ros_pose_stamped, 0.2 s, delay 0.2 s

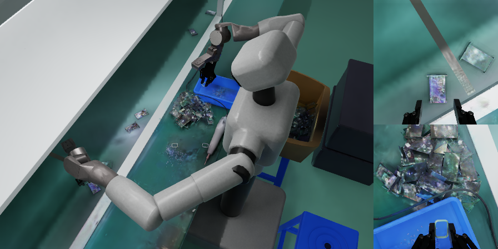R 315 -328 117, 12 31 -94, 94 -35 0, 20. L 569 345 83, 24 -14 -96, -50 -87 0, 50. Camera -24 676 1236, 23 -53 -81, -92 -40 0
right_pose: {position: {x: 0.3145, y: -0.3281, z: 0.1172}, orientation: {x: -0.810, y: -0.561, z: -0.139, w: 0.097}}
right_gripper: {position: 0.0205}
left_pose: {position: {x: 0.5685, y: 0.3452, z: 0.0829}, orientation: {x: 0.956, y: -0.257, z: 0.134, w: 0.038}}
left_gripper: {position: 0.0499}

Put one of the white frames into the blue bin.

right_pose: {position: {x: 0.3041, y: -0.3756, z: 0.0496}, orientation: {x: -0.816, y: -0.551, z: -0.142, w: 0.097}}
right_gripper: {position: 0.0000}
left_pose: {position: {x: 0.5685, y: 0.3453, z: 0.0829}, orientation: {x: 0.956, y: -0.257, z: 0.134, w: 0.039}}
left_gripper: {position: 0.0495}
